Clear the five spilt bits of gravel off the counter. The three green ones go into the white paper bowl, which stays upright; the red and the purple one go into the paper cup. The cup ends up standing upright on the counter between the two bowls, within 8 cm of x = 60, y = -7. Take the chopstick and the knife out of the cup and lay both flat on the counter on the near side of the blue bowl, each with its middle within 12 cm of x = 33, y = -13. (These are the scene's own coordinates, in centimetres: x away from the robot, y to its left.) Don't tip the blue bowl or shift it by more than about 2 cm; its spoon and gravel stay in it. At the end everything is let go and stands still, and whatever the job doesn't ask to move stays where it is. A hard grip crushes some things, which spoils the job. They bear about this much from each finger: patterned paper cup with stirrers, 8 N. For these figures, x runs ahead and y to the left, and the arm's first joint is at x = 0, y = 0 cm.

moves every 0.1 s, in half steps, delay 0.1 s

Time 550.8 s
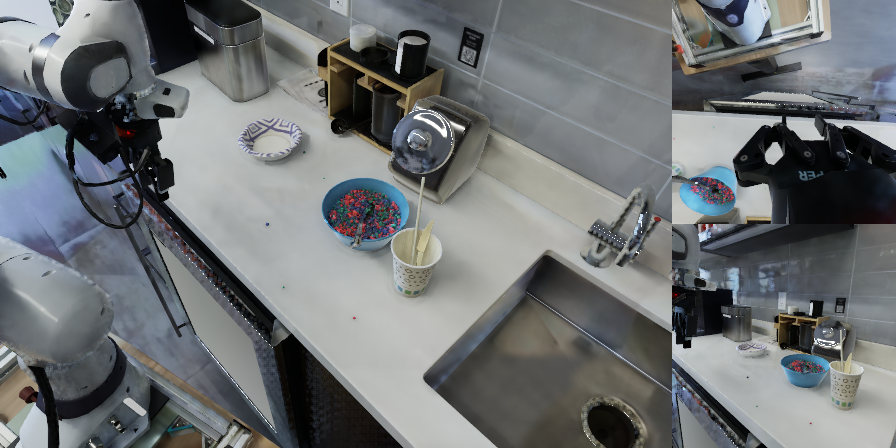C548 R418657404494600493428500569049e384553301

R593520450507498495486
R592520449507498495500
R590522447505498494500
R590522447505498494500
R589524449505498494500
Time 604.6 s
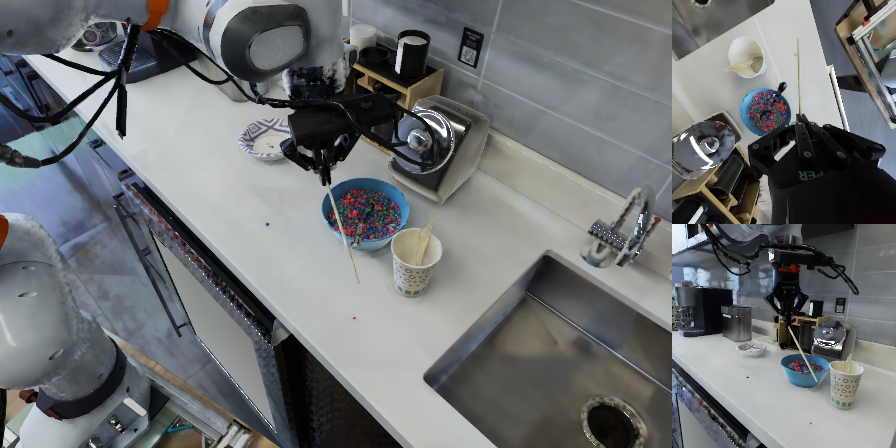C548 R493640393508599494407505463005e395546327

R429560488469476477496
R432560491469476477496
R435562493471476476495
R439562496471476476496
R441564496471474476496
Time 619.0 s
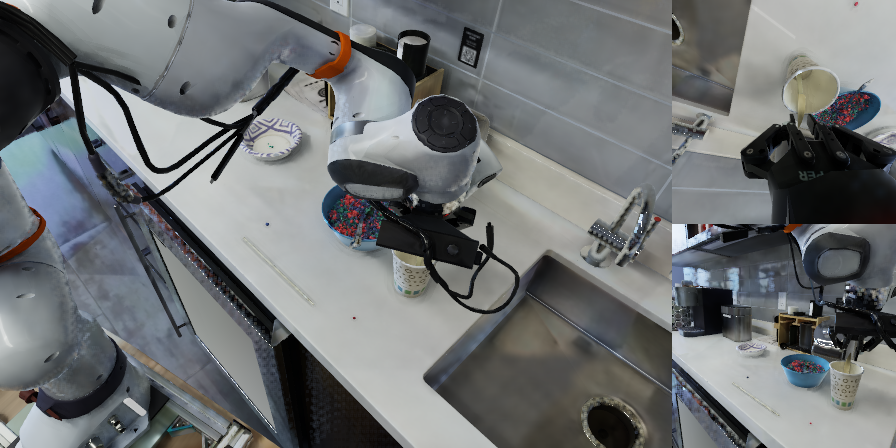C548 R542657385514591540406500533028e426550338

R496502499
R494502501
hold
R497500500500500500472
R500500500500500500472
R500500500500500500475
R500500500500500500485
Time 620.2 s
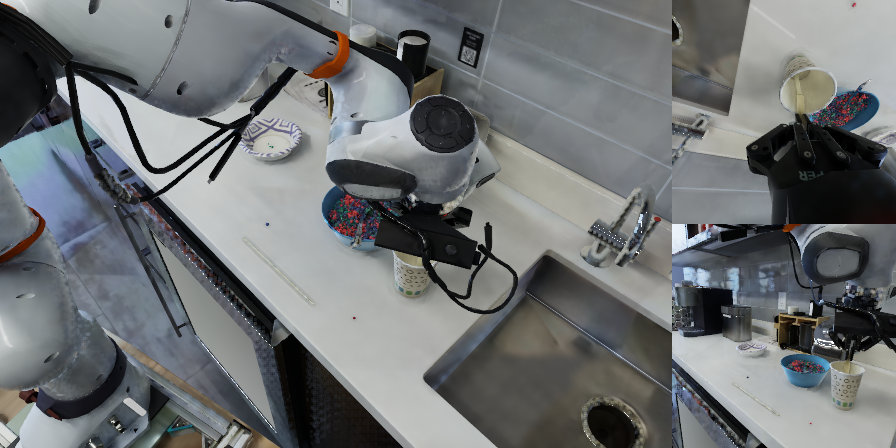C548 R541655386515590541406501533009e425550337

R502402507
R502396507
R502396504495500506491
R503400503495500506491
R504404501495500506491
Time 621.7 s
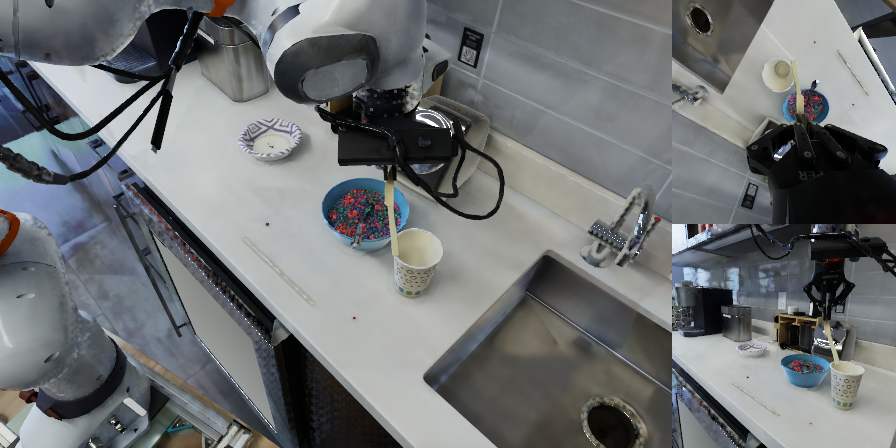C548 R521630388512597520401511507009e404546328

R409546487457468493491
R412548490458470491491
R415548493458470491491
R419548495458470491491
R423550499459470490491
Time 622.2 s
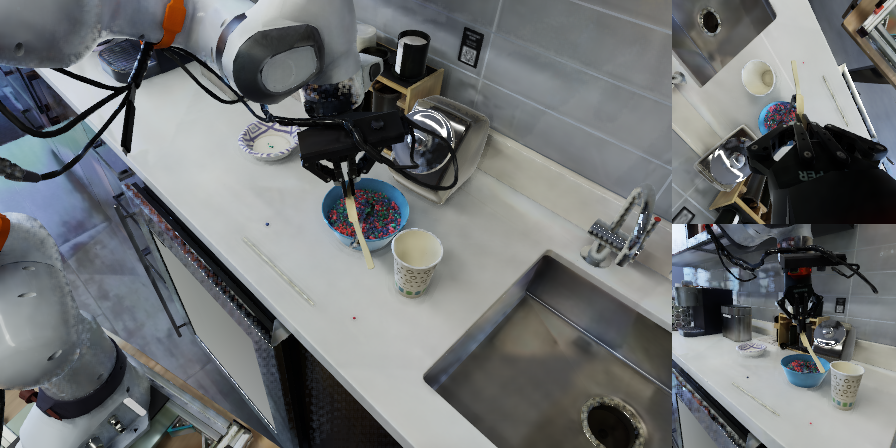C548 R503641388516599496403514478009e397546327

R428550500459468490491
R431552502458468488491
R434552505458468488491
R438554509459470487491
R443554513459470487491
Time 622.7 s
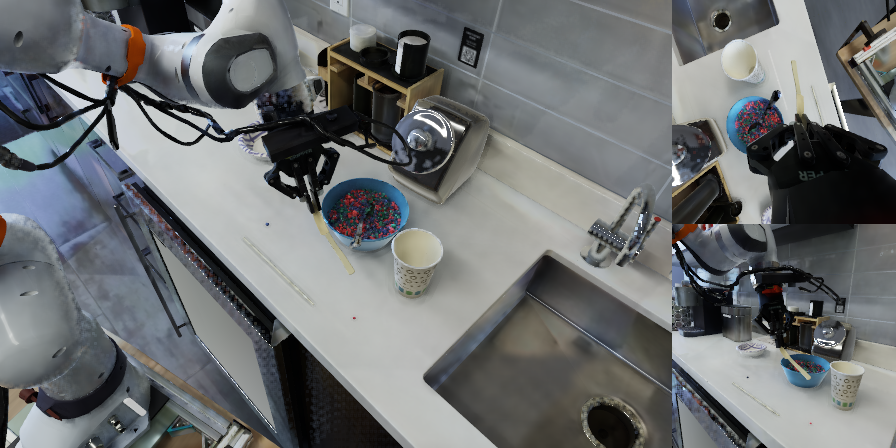C548 R489653390524594476412511453009e394546328

R449558518460470488491
R454562522459468490491
R460566527464472491491
R463570529466476490491
R468572533476484491491
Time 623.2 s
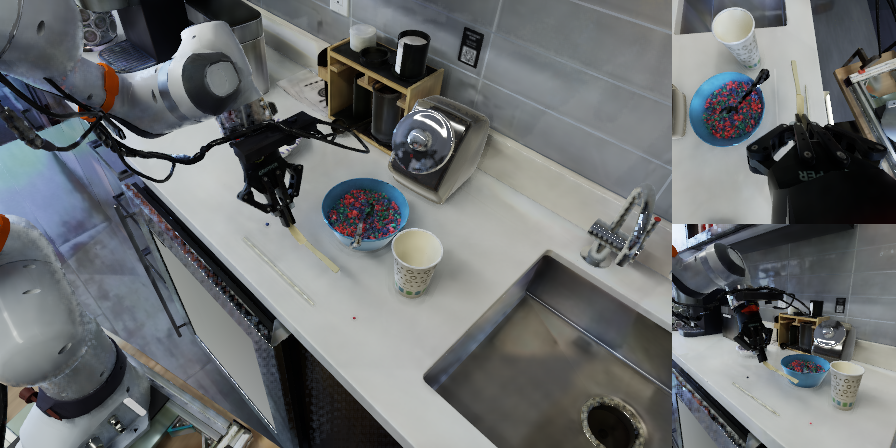C548 R479664392535586463423503436009e396546333

R473570532482490493491
R486552527489496494491
R494546526495500496491
R500540526
R503536528
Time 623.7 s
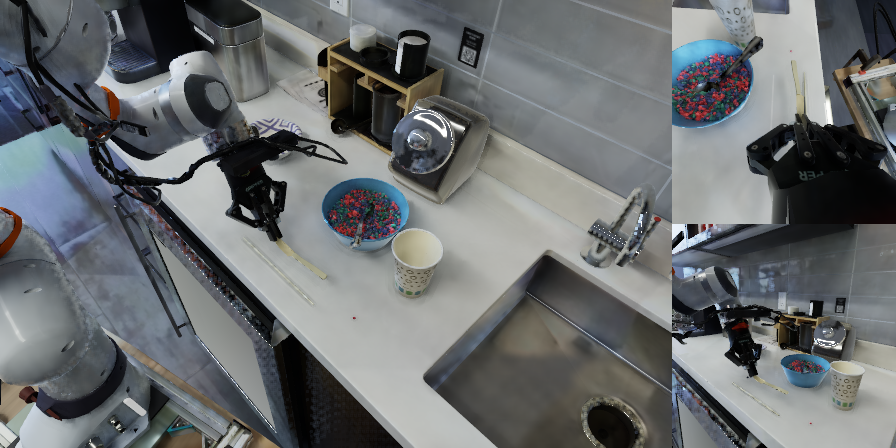C548 R472676394538582457427497431009e403547341

R505534532502500494491
R507526532502498494491
R509524530502498494491
R511520530502498494491
R511520530504500495491
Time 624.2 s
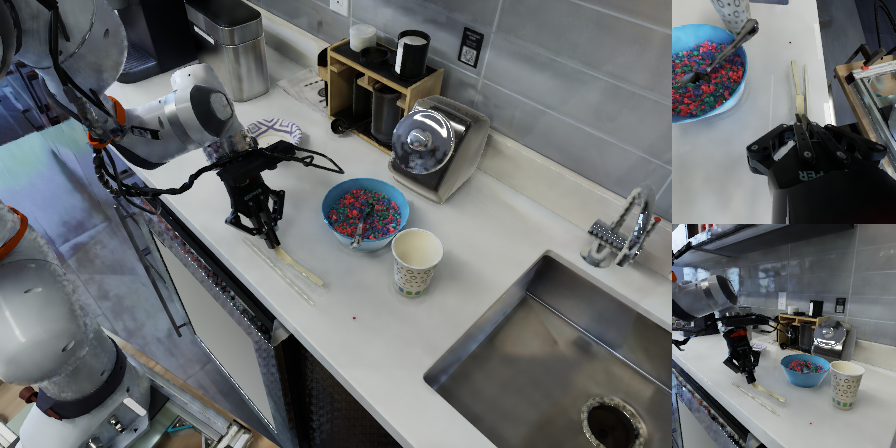C548 R471682394538581456427497431009e407547344

R511520530504500495491
R513520529504500495491
R513516529504500495491
R514512527504500495491
R516506528504500495491
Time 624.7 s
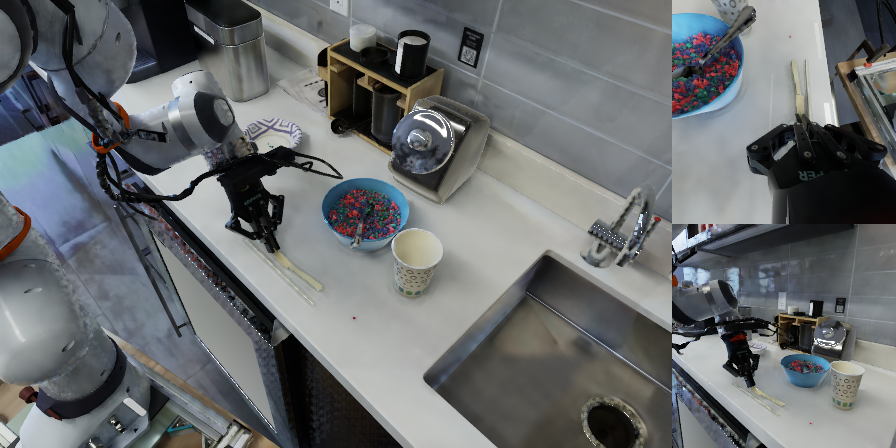C548 R470685394538581456427497431009e409548346

R517502527502500494491
R517500527502500494491
R517500527502500494491
R512502523
R509502515
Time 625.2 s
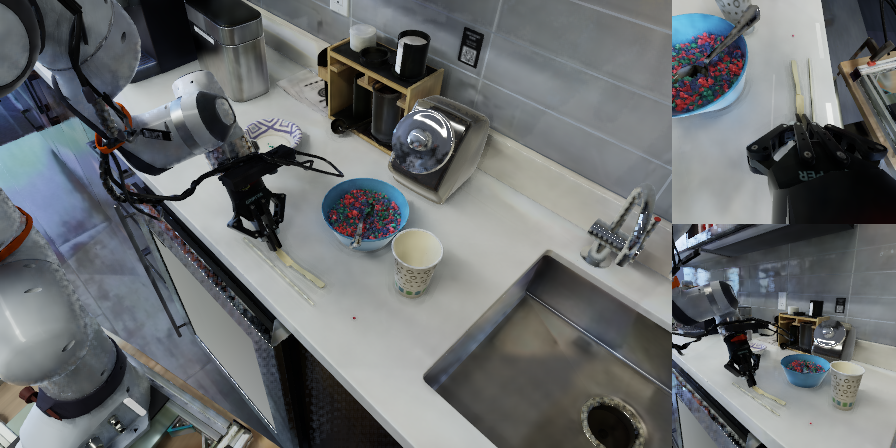C548 R471685397539581457427499431009e411548347

R505502507
hold
R501498496
R499496494
R499494494
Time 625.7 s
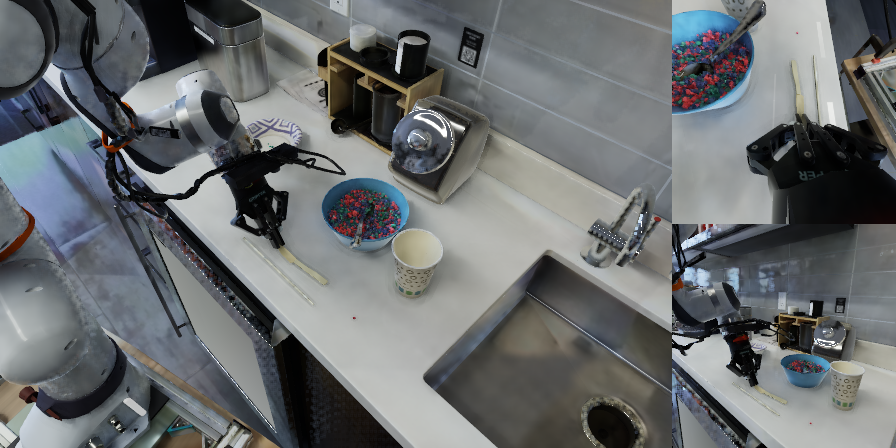C548 R472686398540581457427499431009e413549349

R498494496
R499494494
R498494496
R500496497
R500496497
R500496497
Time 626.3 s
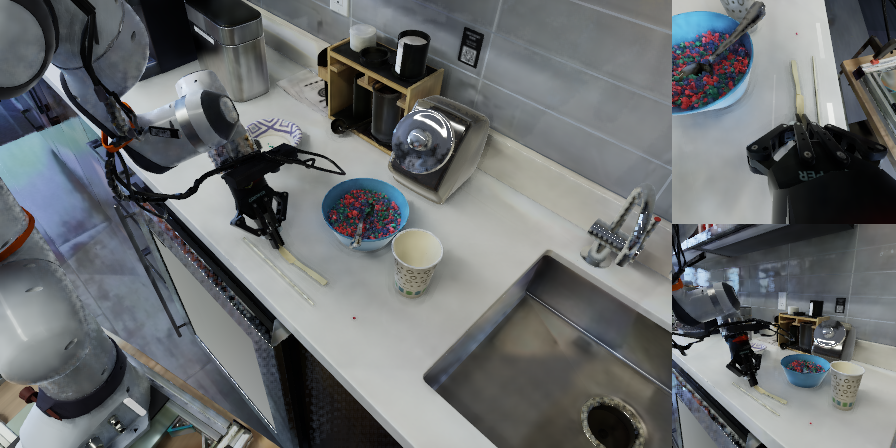C548 R472686398540581457427499432009e412549349

R500496500
R500496500
hold
hold
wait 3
R497500497500498500521
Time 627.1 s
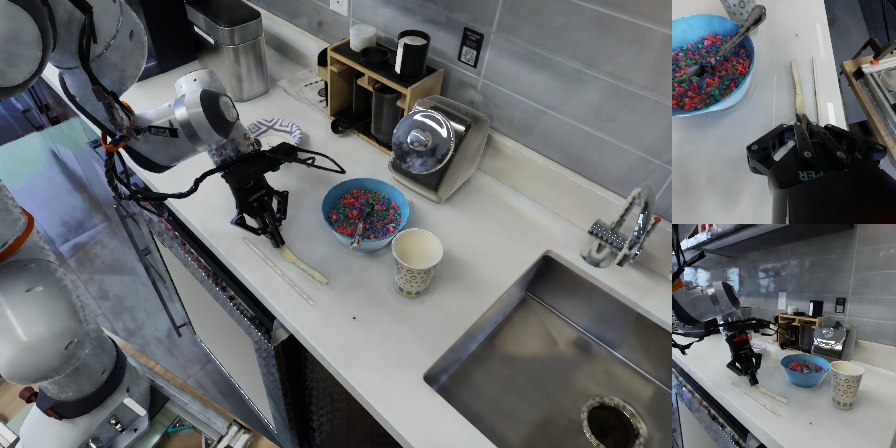C548 R472685398540581457427500432009e412549348

R497500497500498500521
R497500497500498500521
R498500496500500500511
R498474499502500501500
R497448500503502503500
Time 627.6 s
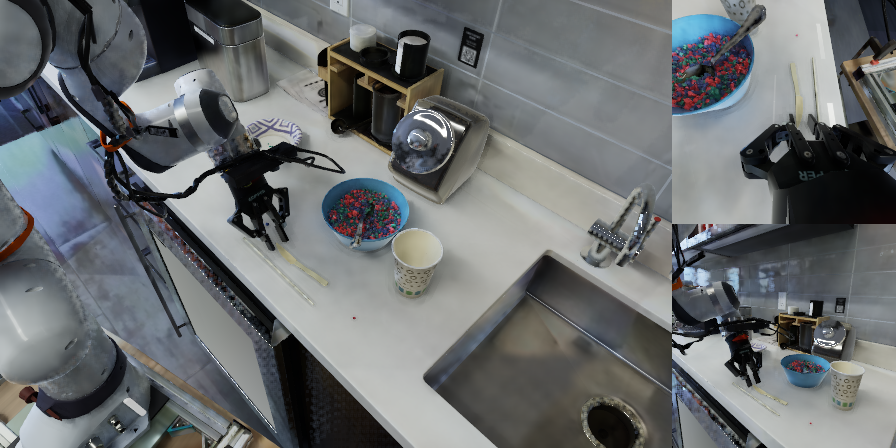C548 R472685398540581457427500431030e411548347

R491444511512512507500
R485450521523522513500
R481466529530530517500
R482482534536534519500
R486496543538536521500
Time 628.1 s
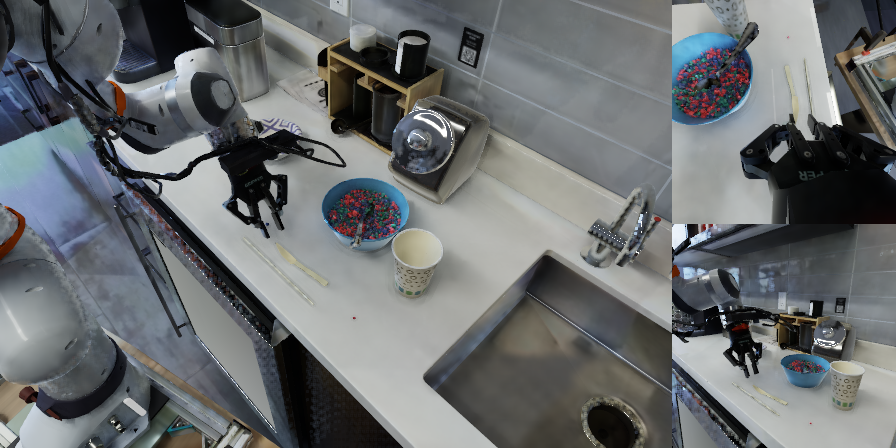C548 R469677401531587462419503442030e406547342

R487504547540536520500
R489510548540536520500
R492510548540536520500
R492514545540536520500
R491516542542536519500
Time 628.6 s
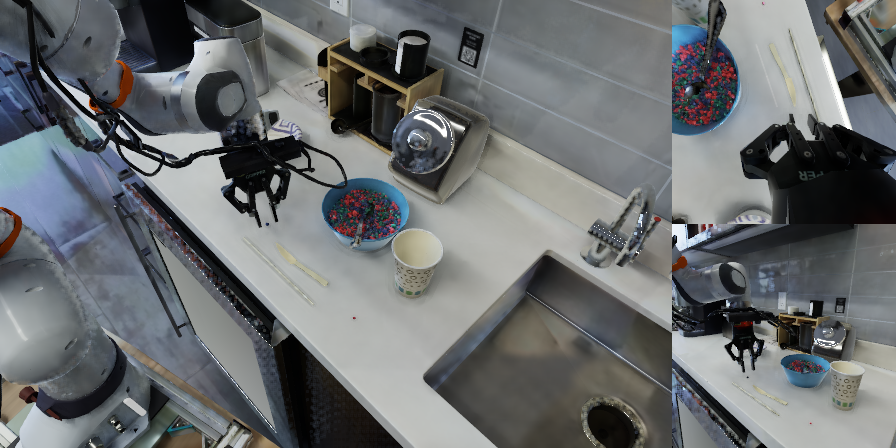C548 R466677407515596475408504462030e405546340

R492520538540534517500
R493522531537530515500
R495518525530524511500
R499518517521516507500
R503518513515510504500
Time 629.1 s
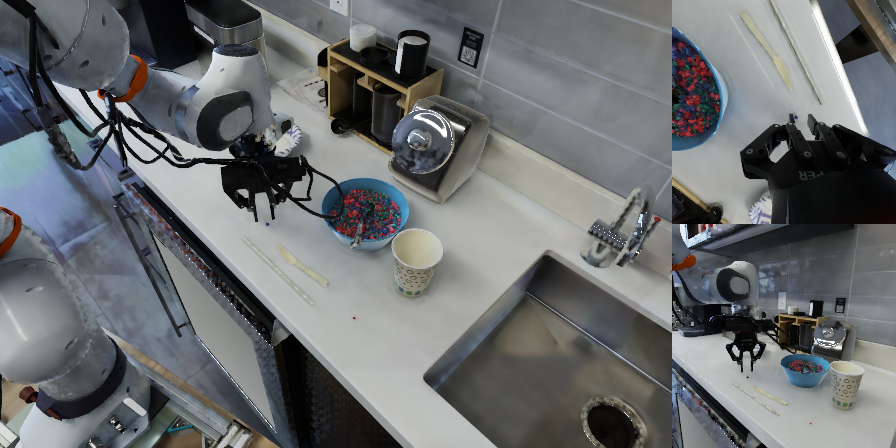C548 R464681413502600493402501481030e406546339

R504520511510508503500
R504524511510506503500
R504526511509506502500
R507524511507504504500
R507520511506504502500
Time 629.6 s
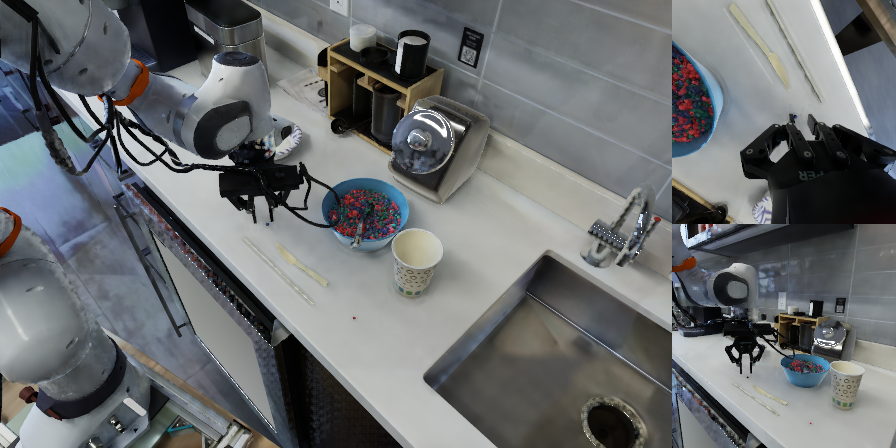C548 R463683413501600497401500484030e406546339

R510516510506502502500
R510514510506502502500
R510512510506502502500
R510512510506502502500
R508512509
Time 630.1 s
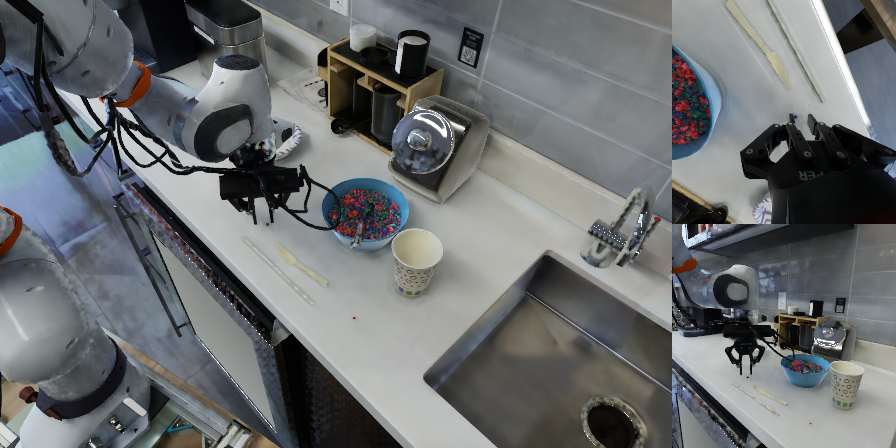C548 R463684413501600498401500485030e407547340

R505508507
R502504504
R502500504
R502496504
R500496503
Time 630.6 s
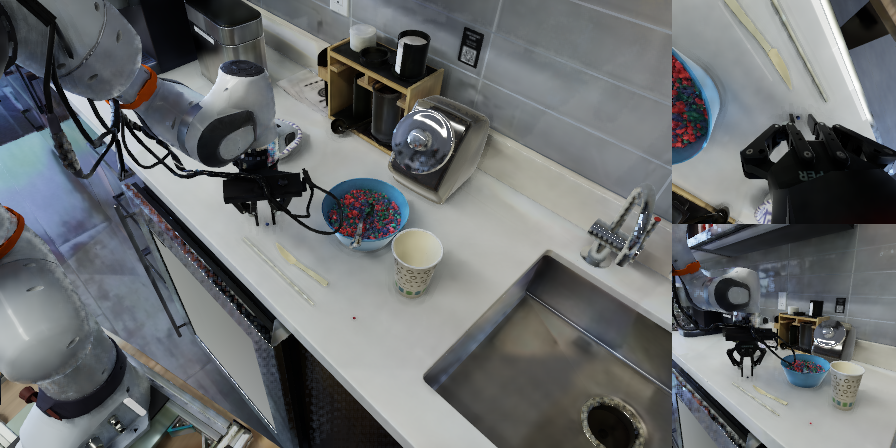C548 R464685414500600500401500485030e408547341

R500496503
R502496501
R502496501
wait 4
R501504498
R503510500
R504514501
R503518503
R505518504
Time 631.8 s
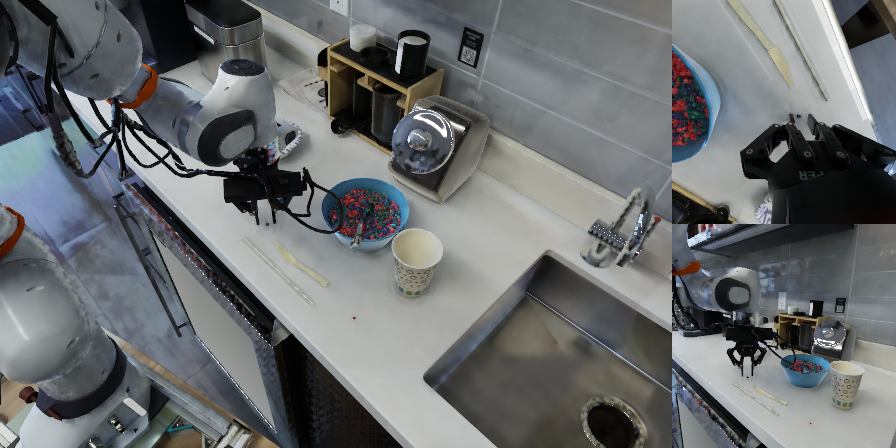C548 R464685414500600500401500485030e409547341

R506518505
R506518505
R507518504
R507518504
R506518502
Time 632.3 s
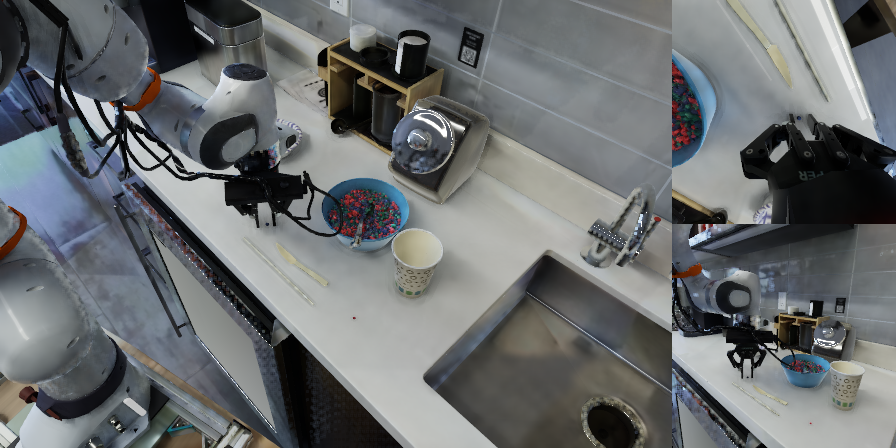C548 R464688415499600500401499485030e410547343

R506518502
R500500500
hold
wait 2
R500500500500500500470
R500500500500500500470
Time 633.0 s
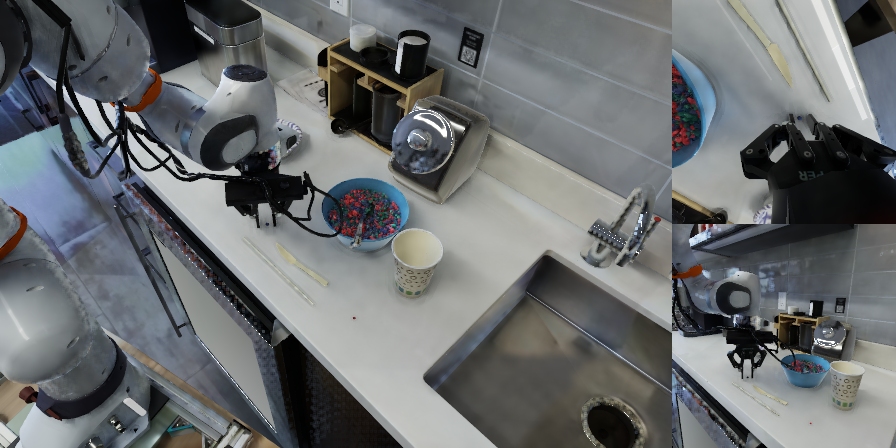C548 R464688415499600500401499485028e410547343

R500502500500500500473
R498502499500500500484
R498502499500500500494
R498502499500500500494
R503478487500500500494
R506454477
R520438460500506500494
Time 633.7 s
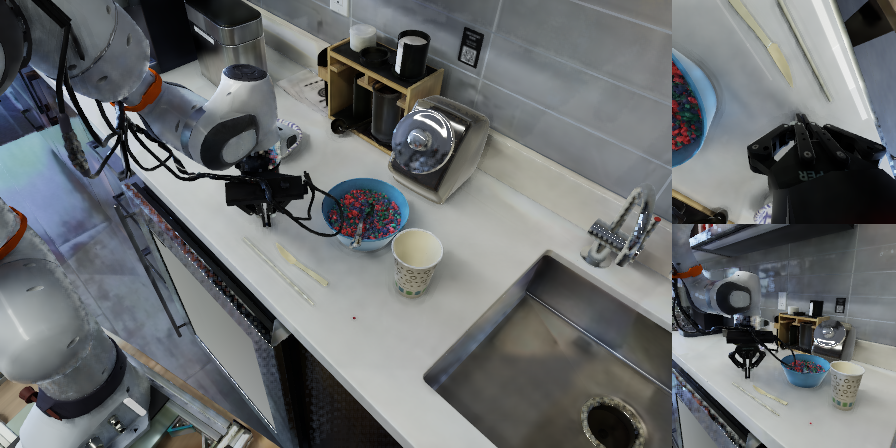C548 R464687415499600500401499485006e410547342

R529426443499510502494
R542424433499514502494
R547430430499518502494
R553436430499520502494
R556442432499520502494
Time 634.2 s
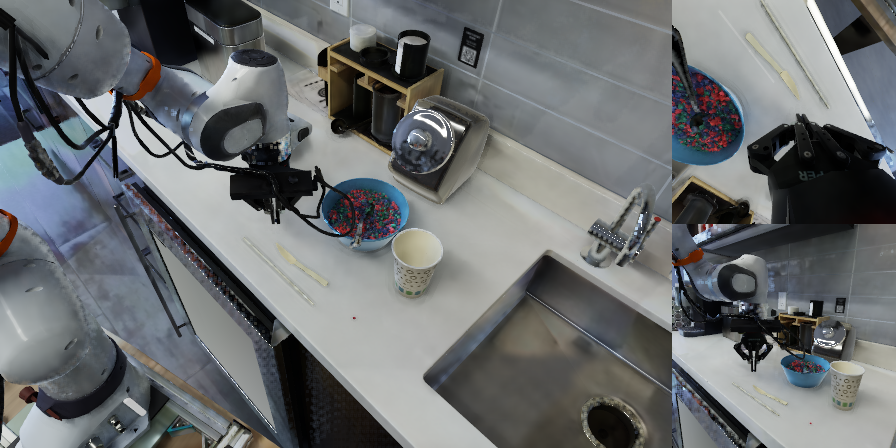C548 R472676406500600500400500495006e404546335

R561444436499520502494
R565446437499520502494
R570448441499520502494
R572450440496520502494
R574452442496518502494
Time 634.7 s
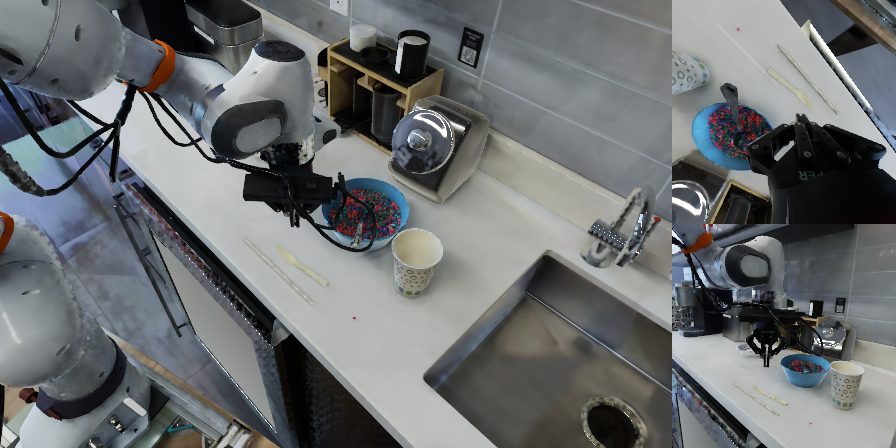C548 R484667396500600502400500509006e401546331

R578454443494518501494
R580456444494518501494
R583460447493520502494
R586464449493520502494
R590470450493522502494
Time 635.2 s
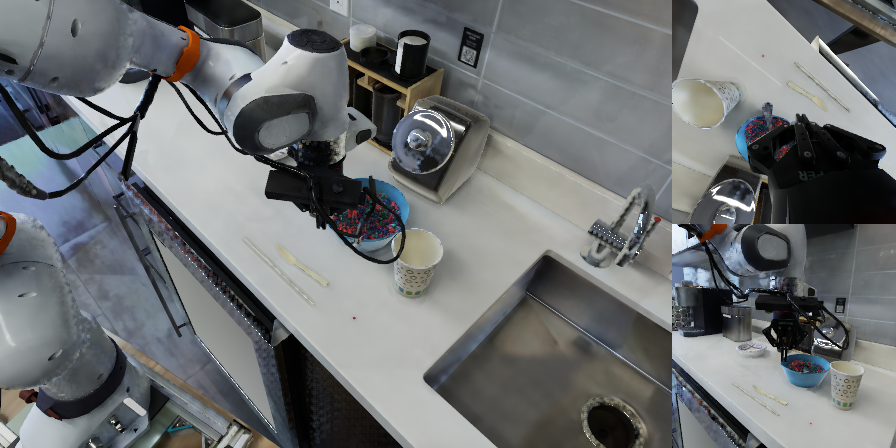C548 R496660389501600503402500519006e403546330

R593474453492522504494
R595476454492524504494
R597478458492524504494
R598480459492524504494
R599484462492524504494
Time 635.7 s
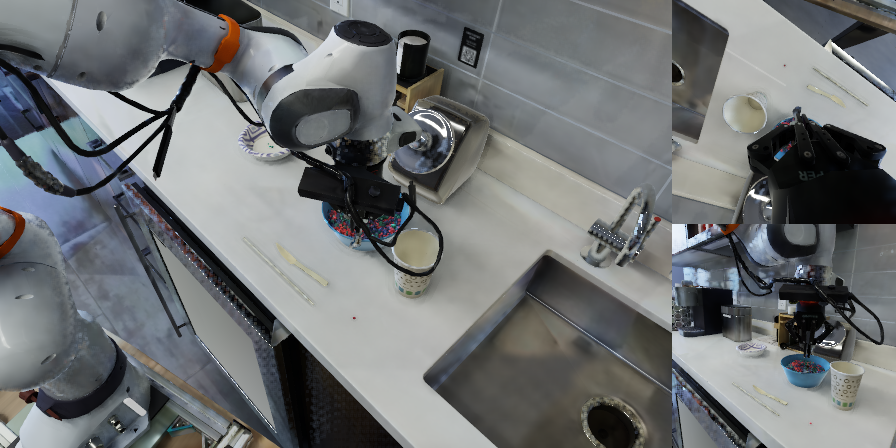C548 R513654382502600503405500532006e410546333

R595488464492524504494
R575494471492518504494
R566498477492514506494
R556502482493512505494
R552502484493512505494
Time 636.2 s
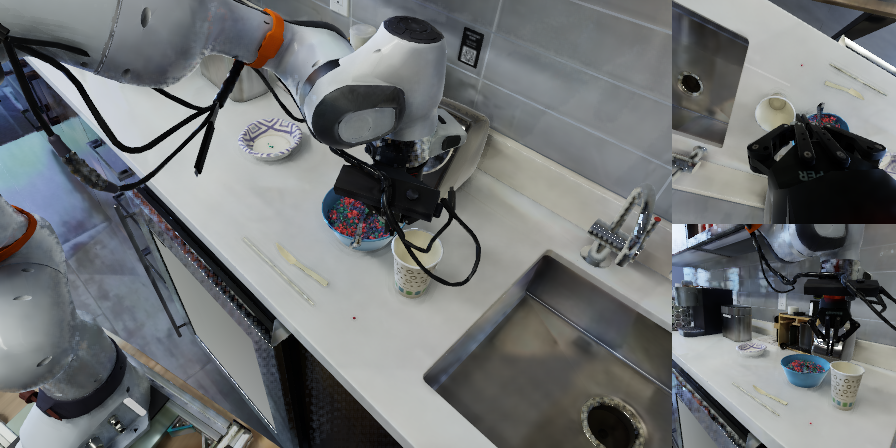C548 R526652378502600502409500541006e418548336

R547504484493510505494
R538504485493508505494
R533508485493508505494
R529510487495506503494
R527514489496506505494
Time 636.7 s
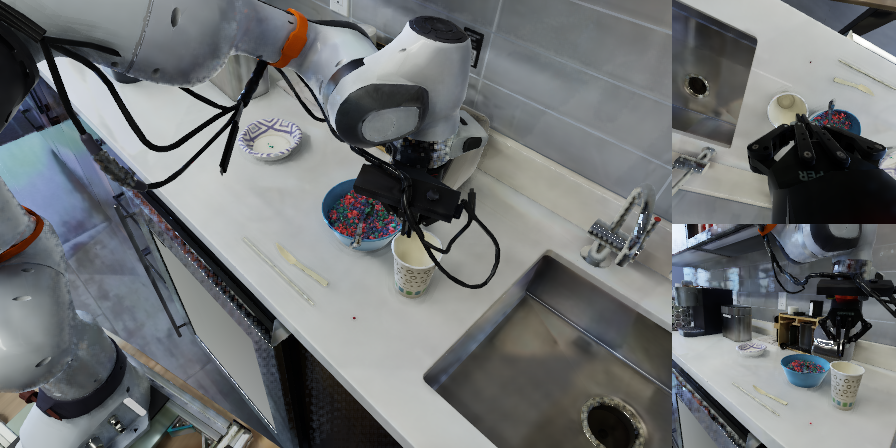C548 R531652378502600502410501543006e423549338

R525514489496506505494
R526516490496506505494
R520512491496506505494
R516510493496504505494
R512506492497504503494
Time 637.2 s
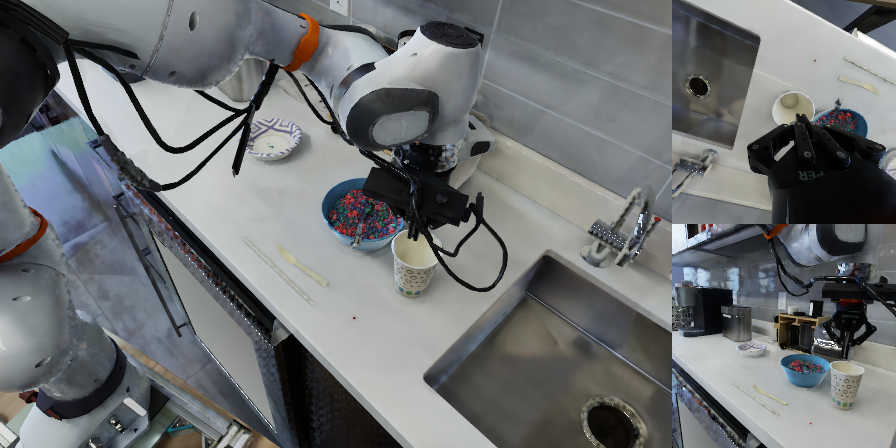C548 R534654377501600501410501543006e426550339

R509504492497504503494
R508502491497504503494
R508502491497504503494
R505504491497504503494
R505504494
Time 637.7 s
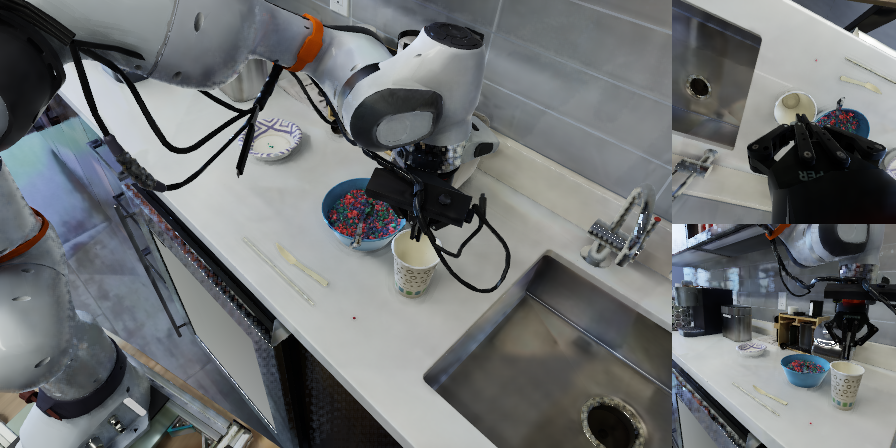C548 R535654377501600501410500544006e427550339

R503504497
hold
hold
hold
hold
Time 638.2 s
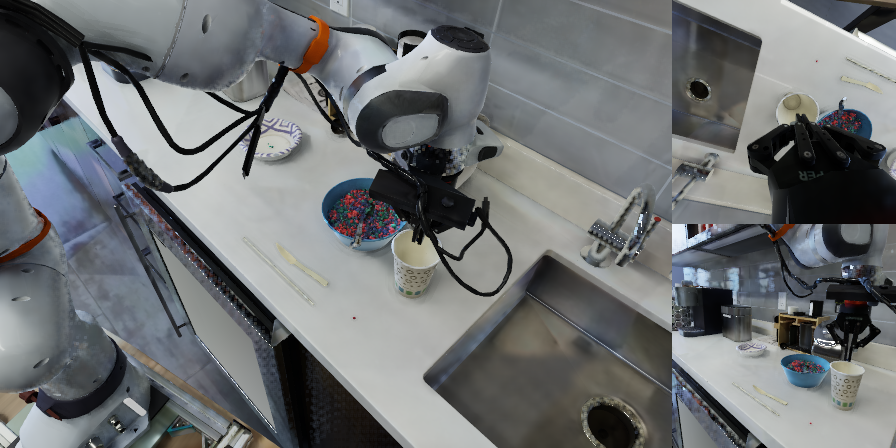C548 R535655376500600500411500545006e428551340

hold
hold
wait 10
R498522499
R498542499
R498546499
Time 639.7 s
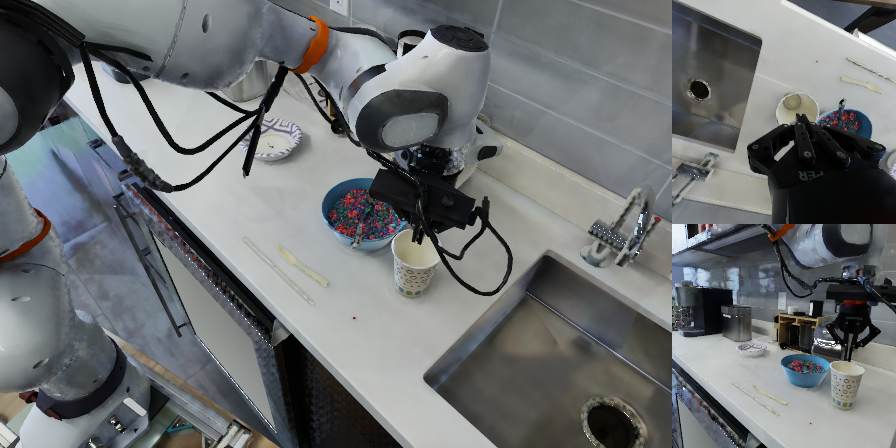C548 R535655376499600500411500545006e428551340

R503554500
R509556502
R510554503
R510548503
R510540503
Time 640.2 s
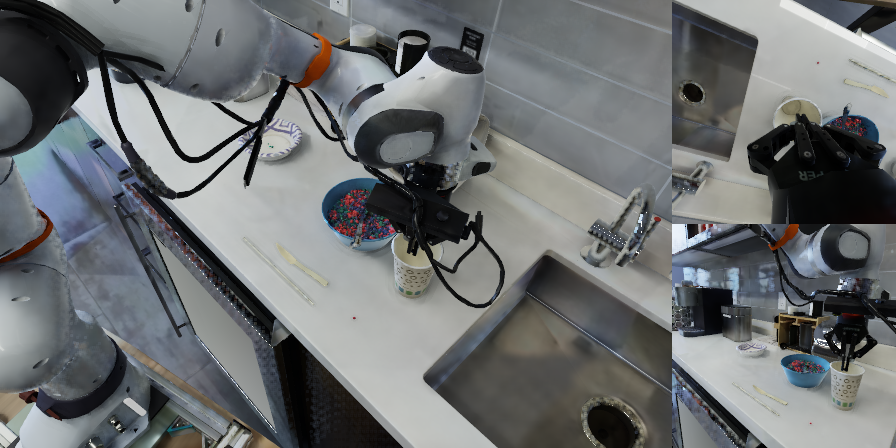C548 R534662375498600499411499545006e430552341

R509534505
R509532505
R509532505
R509534505
R509530505
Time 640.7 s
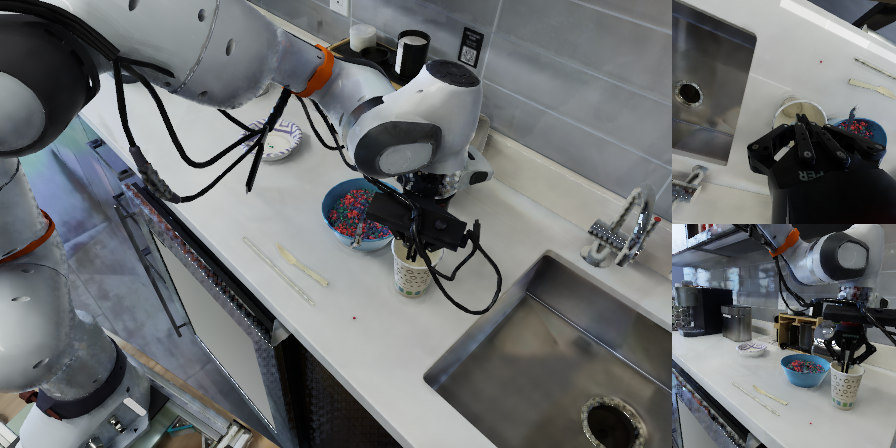C548 R534666375498600498411499545006e432552342

R509526505
R509520505
R509516505
R509514505
R507514504
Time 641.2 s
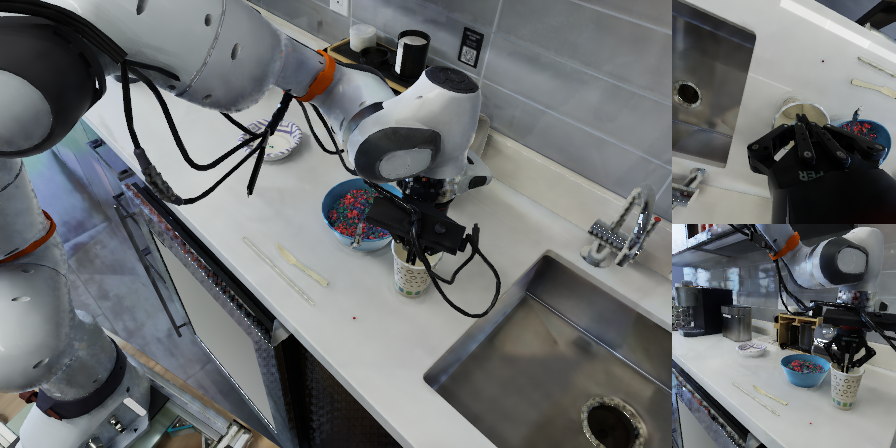C548 R535668376499600498411499545006e432553342

R505512504
R502510504
R500504503
hold
hold
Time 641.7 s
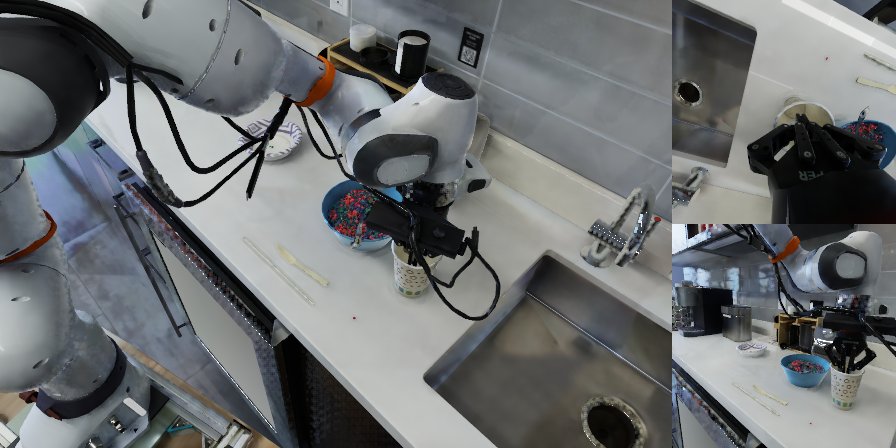C548 R535670376500600499411501545006e433553342

hold
hold
hold
hold
R500498500500500500514
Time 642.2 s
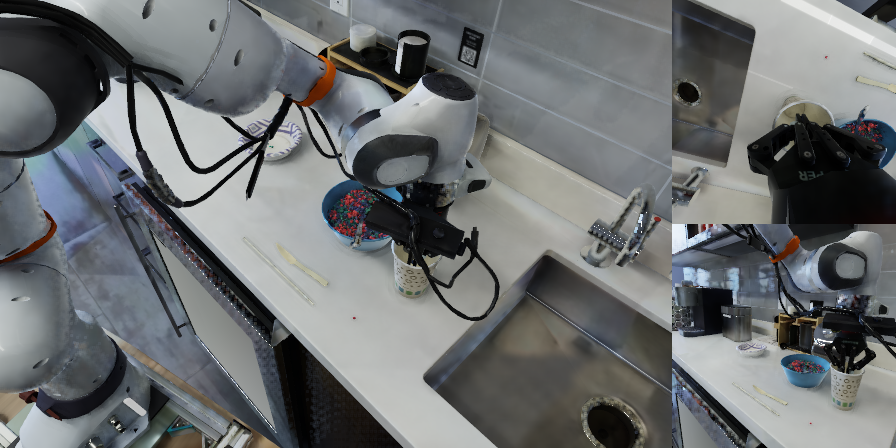C548 R535670376500600500411500546006e433553342

R500496500500500500507
R500496500500500500506
R500496500
R500470500
R500446500
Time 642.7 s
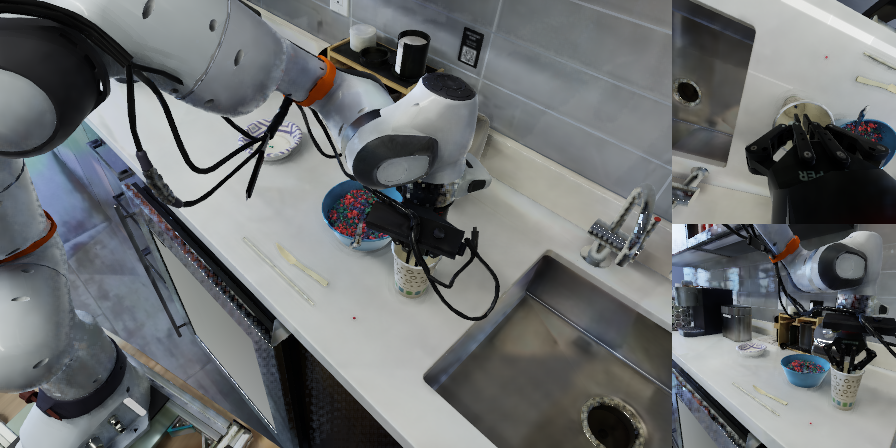C548 R535670376500600500411500545013e432553342

R500422500
R495406496
R483404489
R472408480
R453428466496500505500
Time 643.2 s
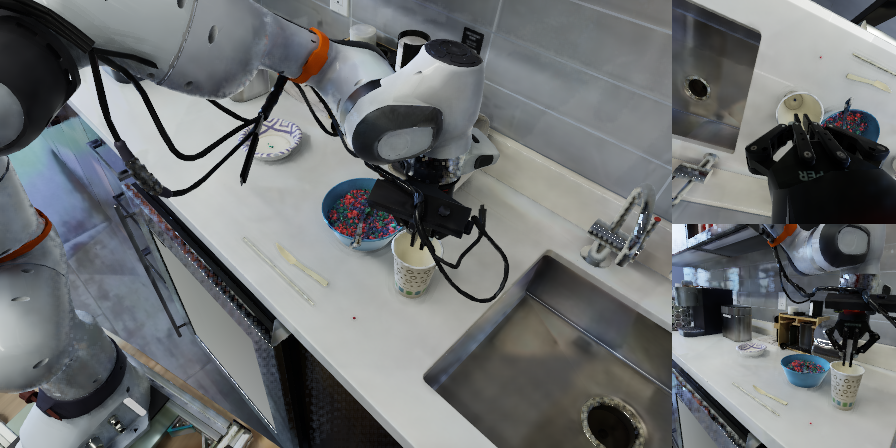C548 R536657377502600501411501545013e428551340

R440448453496502505500
R426480445495502503500
R417508437495500503500
R416534438495500503500
R422548441493500502500
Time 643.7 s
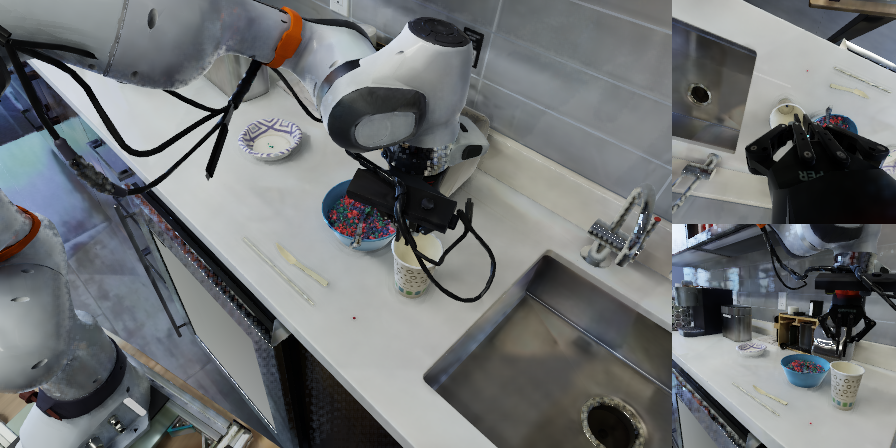C548 R525651370499600502411498546013e418548335

R434560448
R443568453495500496500
R450572456
R456574459
R461576463
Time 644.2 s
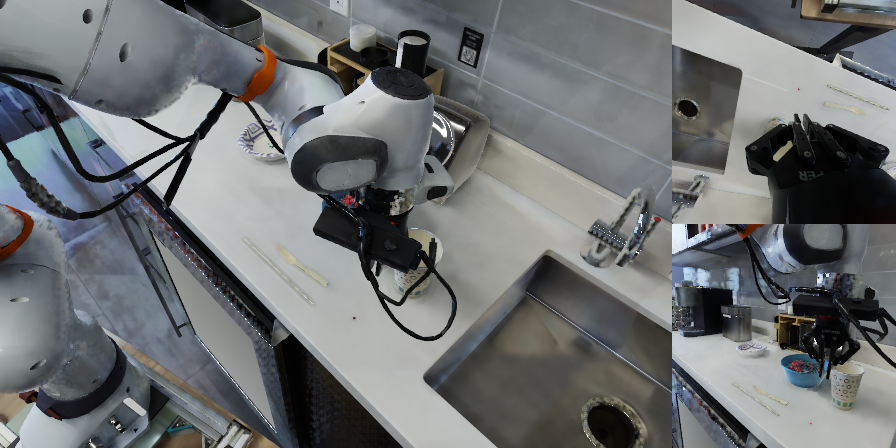C548 R515664364498600502412498547013e413547332

R465572466495500496500
R476552472
R485546477
R492542481
R497540482
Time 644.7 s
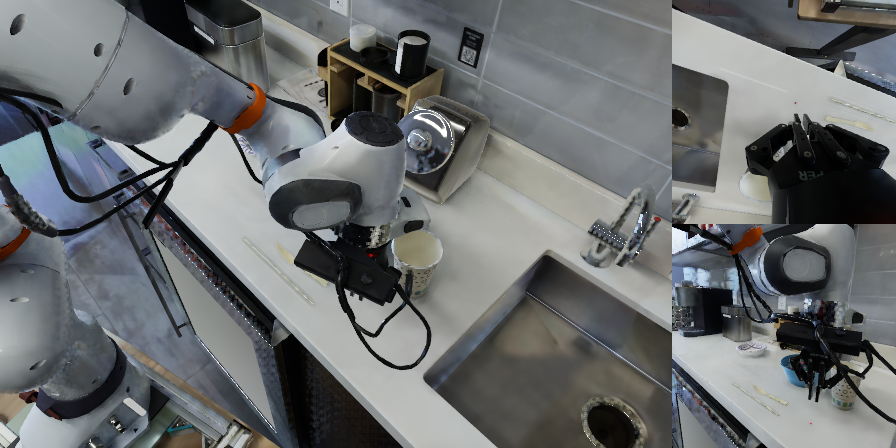C548 R510674361499600502412498548013e413547332

R500540484
R501532486
R503528487
R505524488
R506524489
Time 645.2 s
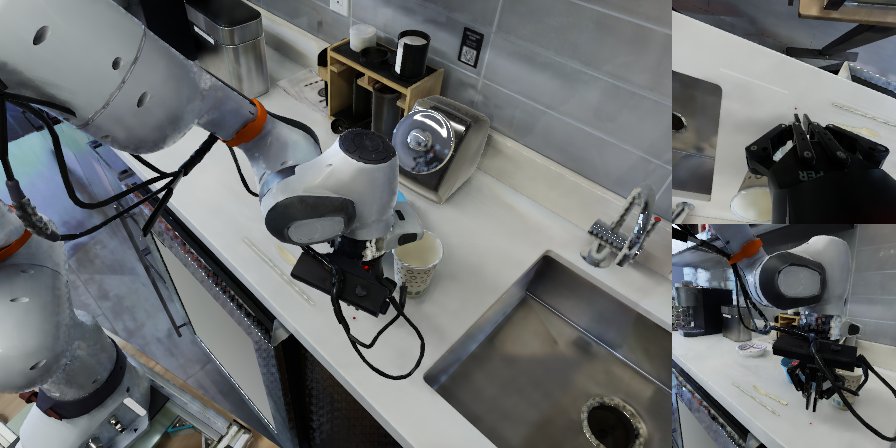C548 R509680360499600502412499548013e416547333

R505524491
R505524491
R505518491
R505514491
R504508493
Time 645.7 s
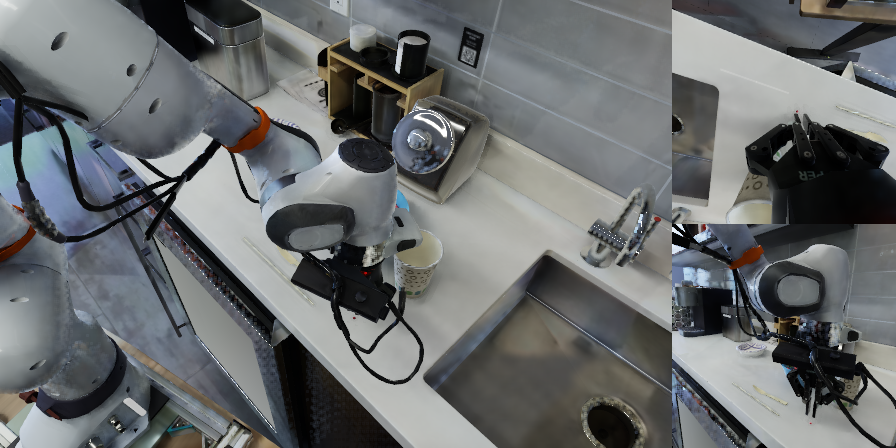C548 R509683360499600501412499548013e418547334

R504506493
R504504493
R504504493
R504504493
R502504494
hold
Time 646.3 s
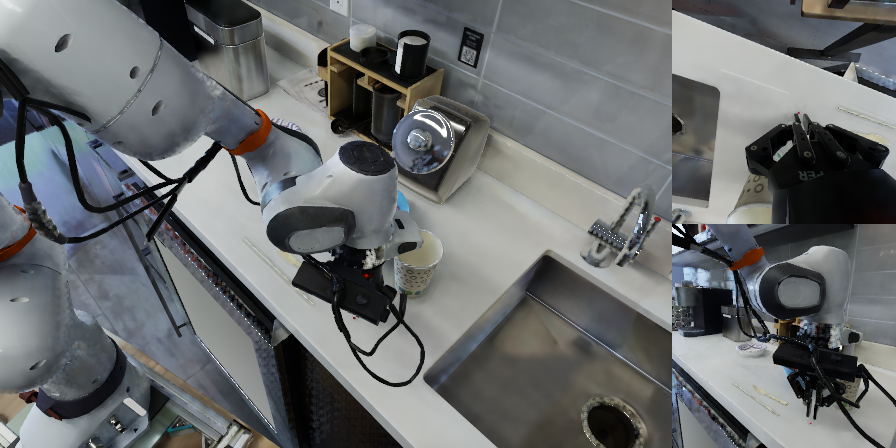C548 R510683358500600501412500548013e418548334

hold
hold
R499500504
R499498504
hold
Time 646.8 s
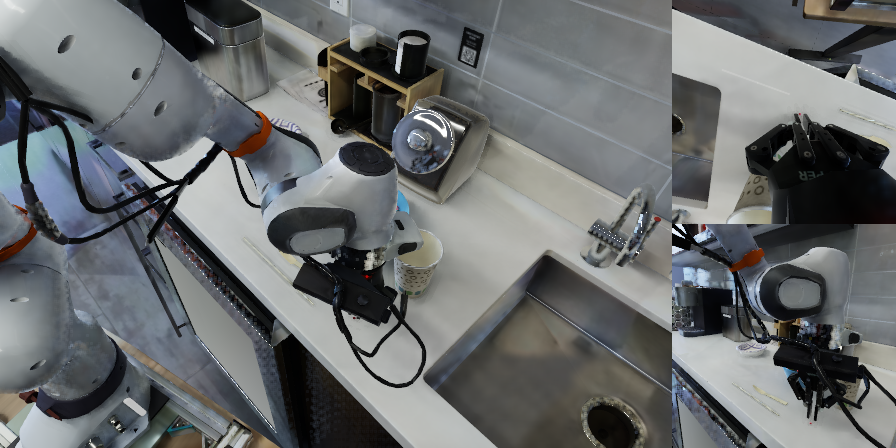C548 R510683358500600500412500547013e419548334

hold
hold
hold
R500504500500502500517
R501510498500502500517
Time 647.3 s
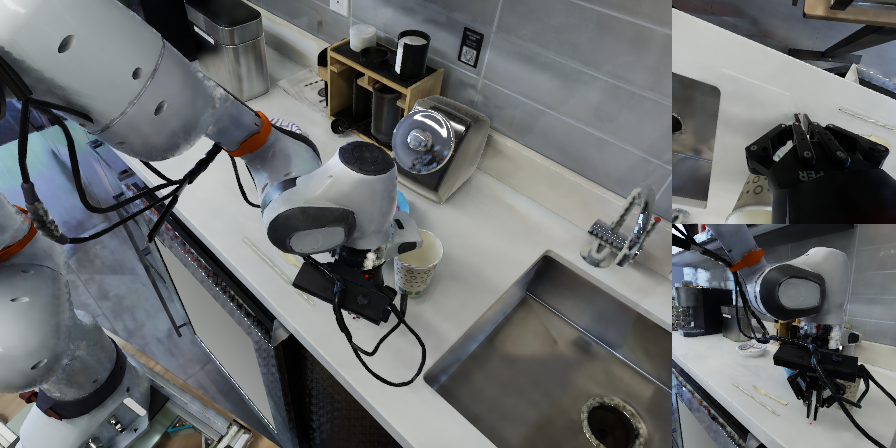C548 R510683358500600500412500547015e419548334

R501516498500502500514
R500522497500502500505
R500522497
R500520500
R500518500
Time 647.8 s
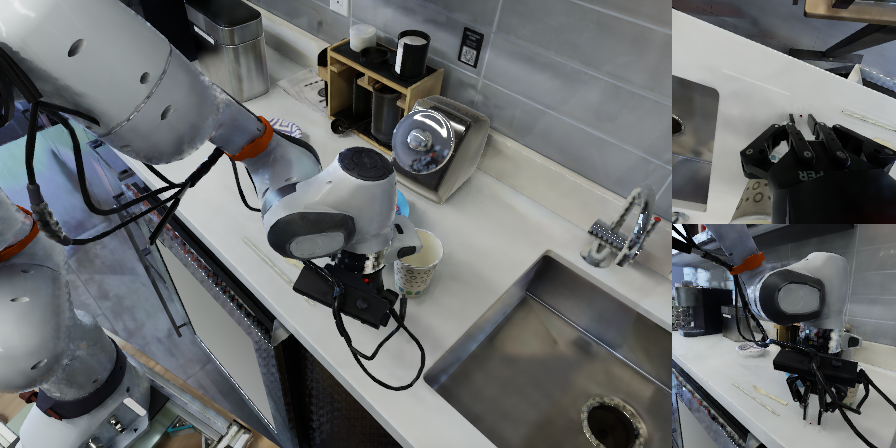C548 R510686358500600500412500547030e420548335

R500516503
R500514503
R500514503
R499514502
R499516502
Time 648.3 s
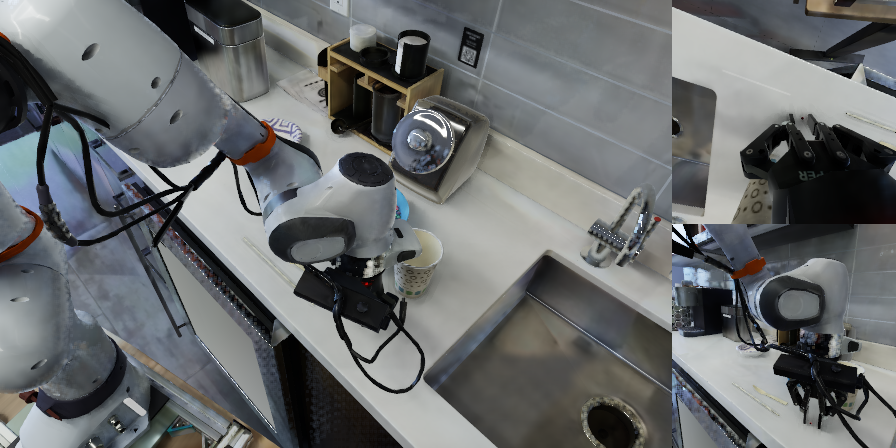C548 R510688358500600499412501547030e422548335

R500500500500500500500
hold
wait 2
R500500500500500500470
R500500500500500500470
R500502500500500500473
